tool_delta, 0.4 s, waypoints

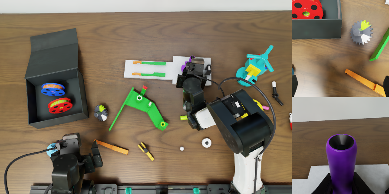R 155 840 421, 7 27 96, 100 1 -7, 20. L -220 786 108, -8 66 75, 99 -5 15, 92. Camera 915, -2 94 33, 100 2 0

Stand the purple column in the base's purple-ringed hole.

R493500501499499501481 L500500500
